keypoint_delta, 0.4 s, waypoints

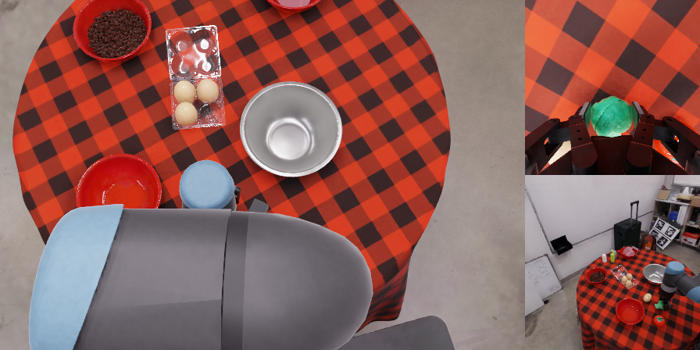R -77 1047 221, 0 100 0, -44 0 -90, 50. Camera 1083, 0 95 30, 100 0 0

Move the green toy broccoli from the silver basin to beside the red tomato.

R501503501485500469515500530
